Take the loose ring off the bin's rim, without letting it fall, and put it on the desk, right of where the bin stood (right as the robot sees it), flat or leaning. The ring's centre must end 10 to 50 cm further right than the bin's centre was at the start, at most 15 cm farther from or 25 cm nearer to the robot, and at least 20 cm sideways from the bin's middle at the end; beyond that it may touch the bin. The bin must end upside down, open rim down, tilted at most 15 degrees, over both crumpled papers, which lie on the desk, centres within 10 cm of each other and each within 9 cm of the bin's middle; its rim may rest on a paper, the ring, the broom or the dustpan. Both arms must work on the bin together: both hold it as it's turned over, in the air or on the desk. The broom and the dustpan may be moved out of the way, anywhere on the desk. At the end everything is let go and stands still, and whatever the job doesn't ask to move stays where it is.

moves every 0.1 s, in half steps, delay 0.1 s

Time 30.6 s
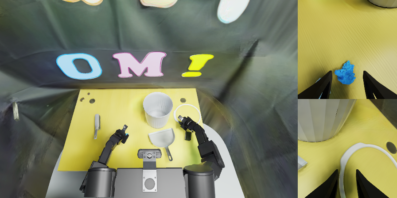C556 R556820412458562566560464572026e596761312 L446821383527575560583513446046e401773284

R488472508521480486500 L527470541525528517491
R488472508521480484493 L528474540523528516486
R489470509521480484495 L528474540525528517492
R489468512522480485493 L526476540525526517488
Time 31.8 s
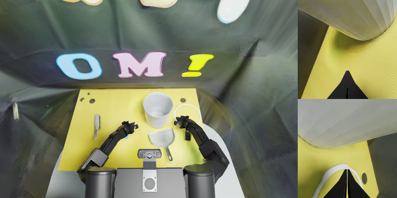C556 R548811413446546570516423562000e600756314 L464808401547549573532568434000e397765305

R496496519519484485500 L521510539523526519500
R499506518518484484500 L526508540523526516500
R496506519518484484500 L528512537522524518500
R495504520519484485500 L537510537522526518500
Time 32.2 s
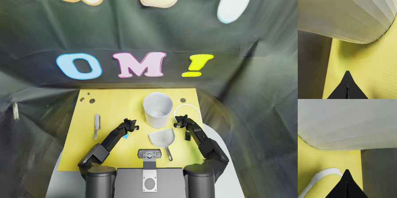C556 R546810414441541569500414551000e599755317 L466809407555542572511582443000e399762313

R487504518521484486500 L538510535520528516500
R484506518519484485500 L531510540522526518500
R484508518516482485500 L528510540522524518500
R489504520518484487500 L528512537519524518500
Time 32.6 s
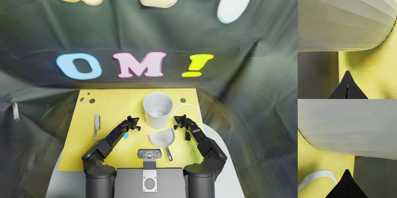C556 R544812415436537567486408537000e597755319 L472810412564537568492591458000e403760321

R494500521517488488500 L527510533518520516500
R495504517509492490500 L520508529515516514500
R496502516508494491500 L517506523512514511500
R494496516508494494500 L515504522510512509500
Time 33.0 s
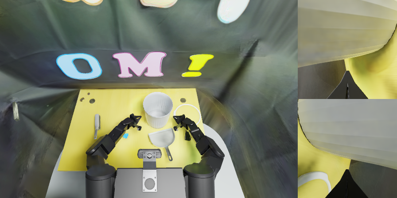C556 R542813416433535565477406527000e594755322 L476812416570534563480594471000e409758327

R494496516507494495500 L518500522509510508500
R494496516507494493500 L519500523509510508500
R495496517505496494500 L516498518507508507500
R496492516504496496500 L513498518506508508500
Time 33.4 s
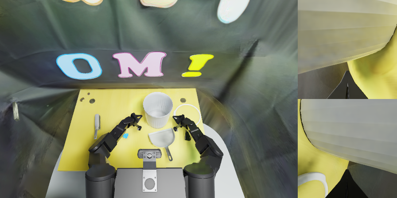C556 R542814416431535564473406522000e592755324 L478813418572533561475594478000e412757331

R496494516504496496500 L513498515507510507500
R495492514506496497500 L513494518506506505500
R496494516 L513494512
R498494514 L512494508
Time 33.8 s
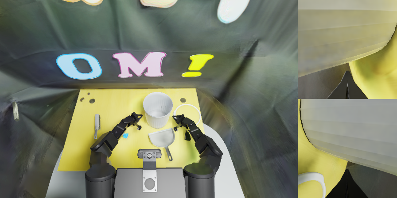C556 R541814417430534563472406520000e592755325 L479813419574533559472594482000e415756333

R498492514 L512492508
R498490514 L510494509
R496490510 L510492509
R496498504 L509494508
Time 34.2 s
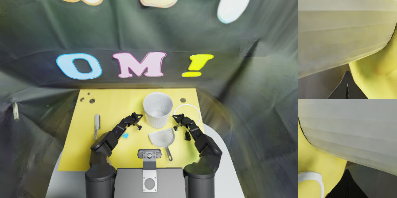C556 R541813418430534563471406519000e591754326 L479813420574534559471594483000e415756333

L507494504
hold
hold
hold
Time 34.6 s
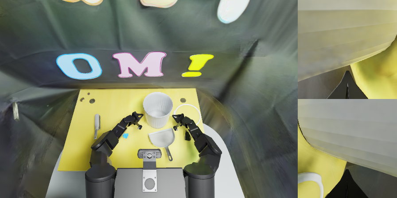C556 R541813418430534563471406519000e591754327 L480812420574533558471594484000e416755334

hold
Re508478518
Re509456538
R504504496498496493500e509454538
R527504500498502496500
R524498503500506500500
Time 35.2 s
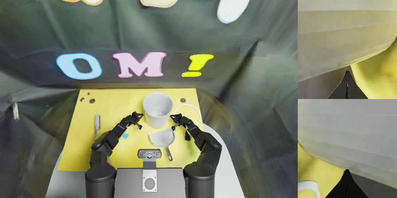C556 R537813418428535560470406518000e590749332 L480812420574533558471594484000e416755334

R509496505500506503500
R502492504502504504500
R503496500
R503494503
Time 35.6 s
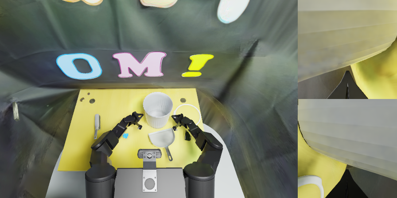C556 R539814418430535562471406519000e591748332 L480812420574533558471594484000e416755334

R503492506
R497490506
R496492504
R496496502
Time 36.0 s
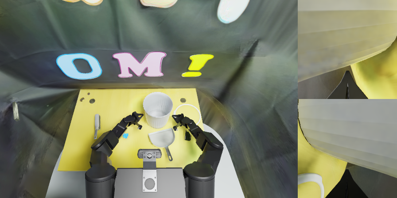C556 R540814418430535563471406519000e591748332 L480812420574533558471594484000e416755334

R496498499
R497498500
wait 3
R483500501 L511500500
R469500501 L525500499
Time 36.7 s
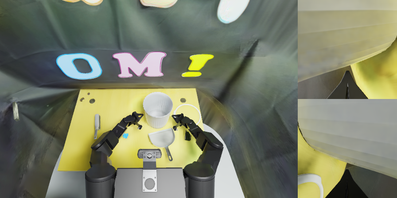C556 R540813419430534563471406519000e591748332 L480812420574533558470594484000e416755334

R457498499 L534500499
R460498499 L534498499
R457500499 L525498499
R455500499 L520498499
